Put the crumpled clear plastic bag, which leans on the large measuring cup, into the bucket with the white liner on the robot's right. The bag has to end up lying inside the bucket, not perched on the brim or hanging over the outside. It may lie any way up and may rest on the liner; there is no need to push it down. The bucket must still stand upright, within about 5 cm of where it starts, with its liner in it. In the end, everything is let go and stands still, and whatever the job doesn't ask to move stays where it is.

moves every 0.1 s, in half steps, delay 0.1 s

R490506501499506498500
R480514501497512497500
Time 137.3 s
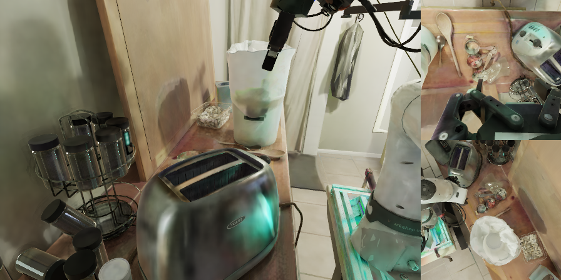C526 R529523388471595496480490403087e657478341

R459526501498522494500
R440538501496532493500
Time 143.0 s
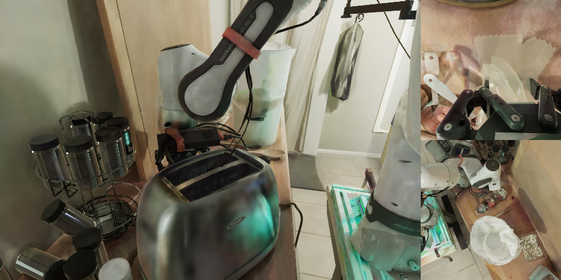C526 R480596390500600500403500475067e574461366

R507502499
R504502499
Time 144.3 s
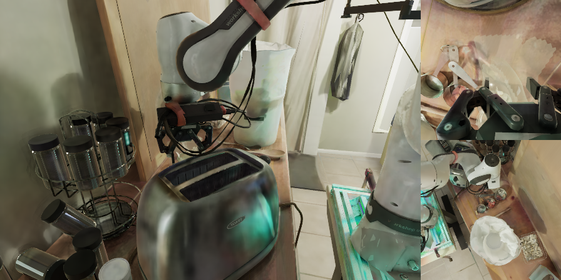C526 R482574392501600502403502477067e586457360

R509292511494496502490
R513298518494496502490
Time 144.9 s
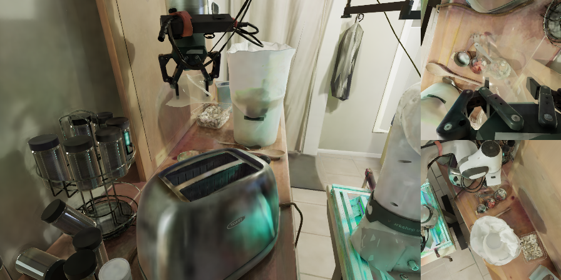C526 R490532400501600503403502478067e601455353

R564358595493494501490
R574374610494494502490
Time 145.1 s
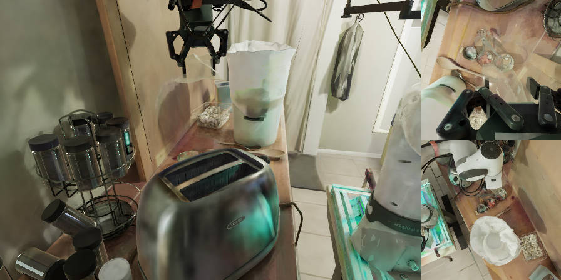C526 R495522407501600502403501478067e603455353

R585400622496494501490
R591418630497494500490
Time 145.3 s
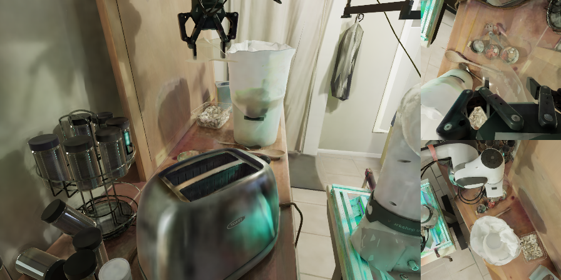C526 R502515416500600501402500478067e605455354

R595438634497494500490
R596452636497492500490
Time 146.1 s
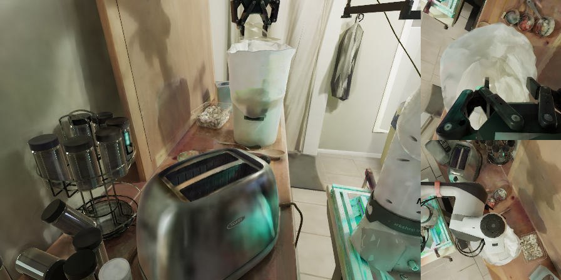C526 R534510456500600500402500478067e605455359

R524482566502494499490
R511480551502494499490
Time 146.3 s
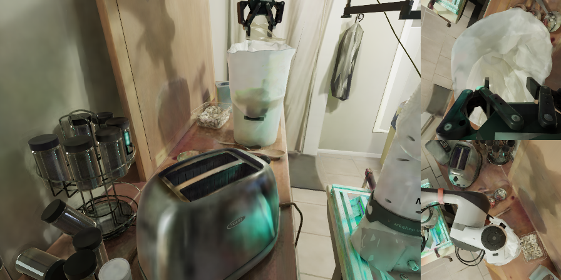C526 R538511461500600499402500478067e604455361

R499478533502492499490
R492478522502492499490
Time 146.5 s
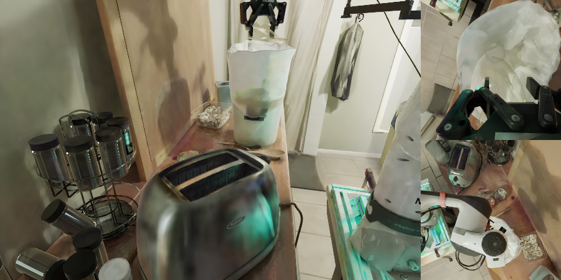C526 R539511463500600500402500478067e604456362

R490478516500492500490
R492478515500494500490
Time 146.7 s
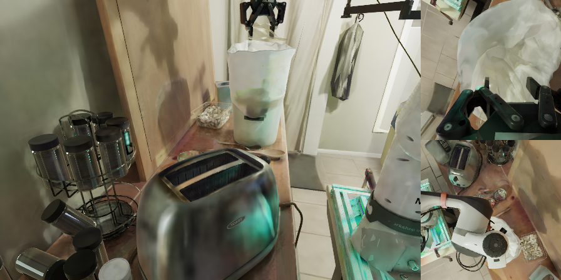C526 R539511463501600500403500478067e603456362

R492478512500494500490
R492478512
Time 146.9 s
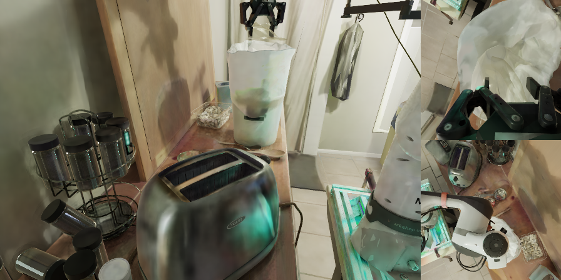C526 R539510464501600500403500477067e603456363

R492482509
R492486506
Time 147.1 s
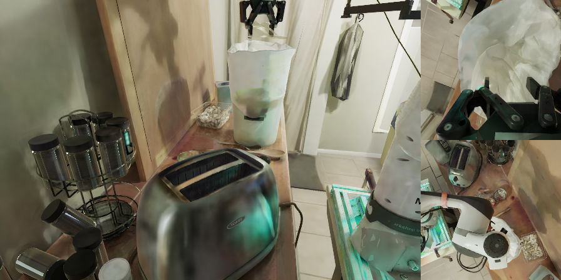C526 R539509464501600500403501476067e602456363

R494492502
R494498500
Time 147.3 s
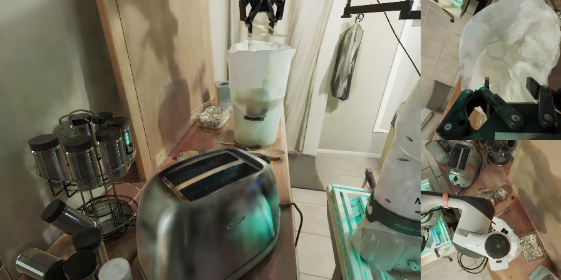C526 R539508465501600500403501475067e601456364

R495500497
R496502495
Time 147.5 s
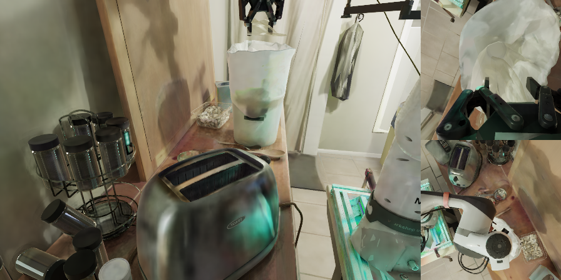C526 R538508465501600500403501475067e601456364

R499500496
hold
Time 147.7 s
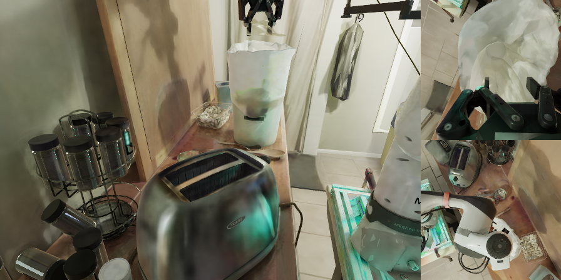C526 R538508465501600500403501475067e601456365

hold
hold
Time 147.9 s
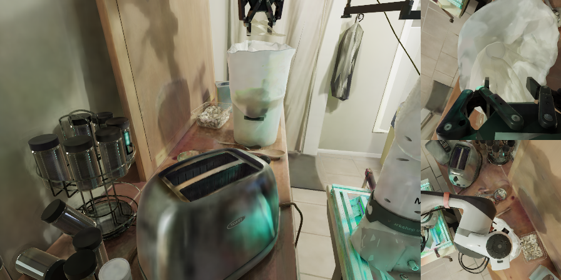C526 R538508465500600500403500475067e601456364

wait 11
R498532501
R495558504
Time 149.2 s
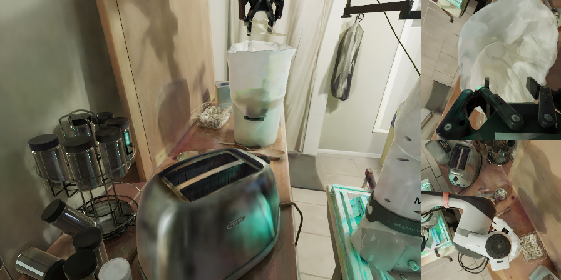C526 R538508465501600499403501475067e601456364

R494600505
R494630508
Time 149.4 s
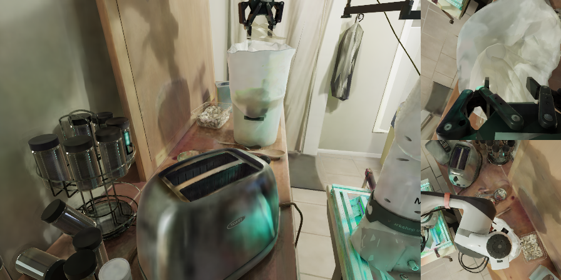C526 R538514465501600499403501475067e601456364

R497650505
R501658504
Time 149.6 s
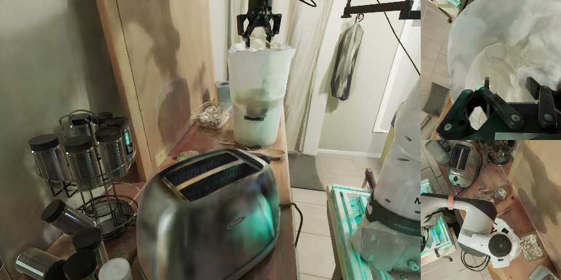C526 R537524465501600498403501474067e601456364

R504644505
R502628506
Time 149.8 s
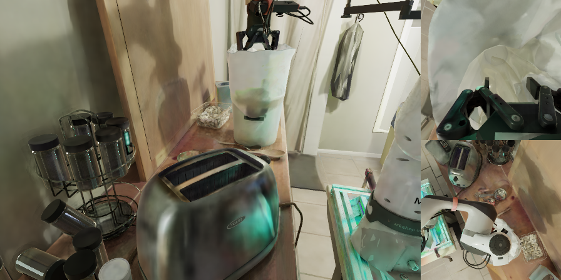C526 R537536464501600498403501474067e601456364

R502602509
R501582510
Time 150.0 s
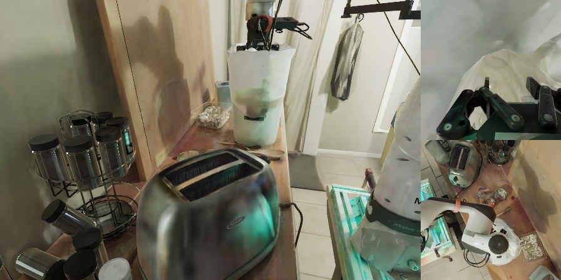C526 R538545464501600498403501475067e601456365

R499556511
R499540514
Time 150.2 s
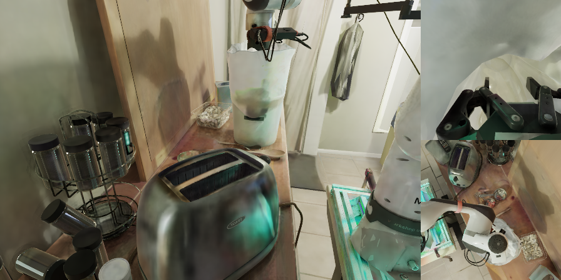C526 R538550463501600498403501475067e600456365

R497524515
R497514515
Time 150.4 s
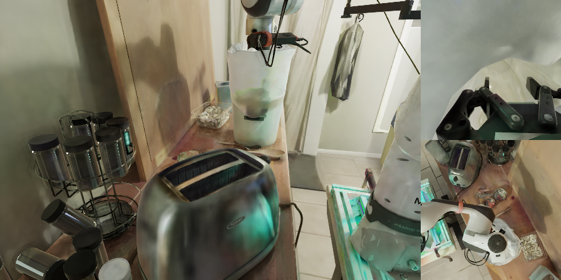C526 R538552463501600498403501475067e600456366

R496510517
R496506517
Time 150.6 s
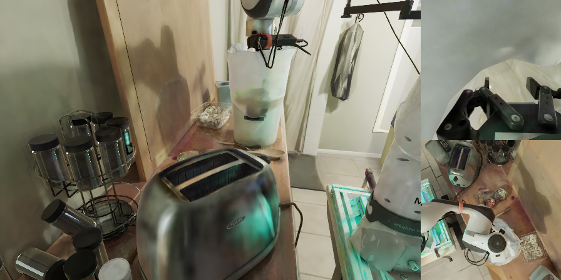C526 R538552463501600498403501475067e600456366

R496506517
R497506515
R497506515
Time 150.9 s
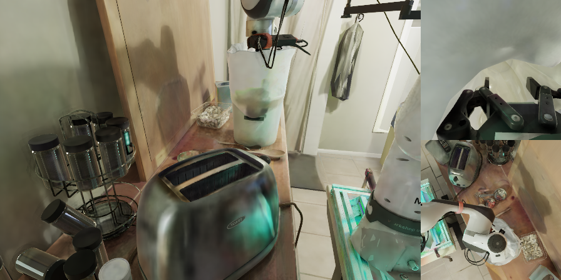C526 R538552464501600499403501475067e600456366

R498506513
R496504508
